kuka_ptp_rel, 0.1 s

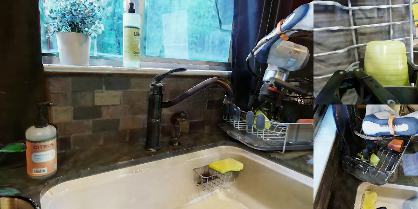R joints -15 34 -17 -90 28 110 -16, 599 -252 81, -1 33 -94, 48 83 29, 67. Camera 124 583 296, 82 -54 -19, -54 -84 6

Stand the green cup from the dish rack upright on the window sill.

PTP_REL {A1 -0.05, A2 0.62, A3 -0.07, A4 1.14, A5 -0.28, A6 -0.85, A7 0.47}
GRIP(27.0)
